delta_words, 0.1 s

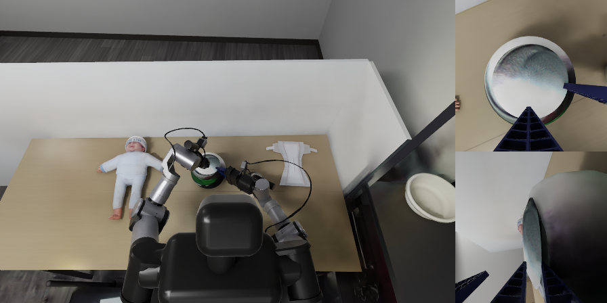R -57 1135 623, -75 21 62, 15 98 -15, 18. L -132 1064 623, 19 87 46, 92 0 -39, 0. Camera 1284, 0 84 54, 100 0 0

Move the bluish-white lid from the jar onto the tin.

R right 4 up 3 near 12 tipaway 1 ccw 1 tipright 2 open 1 L tipaway 0
